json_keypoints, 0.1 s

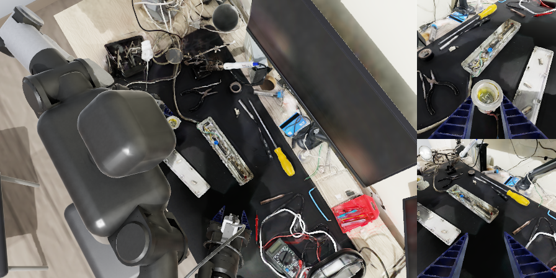R 215 -232 157, 61 61 -50, 71 -71 0, 58. L 201 121 97, 57 -58 -58, -74 -67 -5, 39. Camera 92 -287 1471, 13 21 -97, 85 -52 0
{"right": {"points": [141.4, -305.6, 217.4, 186.9, -204.3, 157.4, 242.4, -259.6, 157.3]}, "left": {"points": [132.5, 190.4, 167.1, 179.2, 100.9, 95.9, 222.5, 140.5, 98.8]}}

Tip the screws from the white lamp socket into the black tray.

{"right": {"points": [141.4, -305.6, 217.4, 186.6, -204.0, 157.4, 242.6, -259.7, 157.3]}, "left": {"points": [120.7, 224.3, 169.1, 184.5, 146.9, 102.4, 198.5, 161.2, 102.3]}}
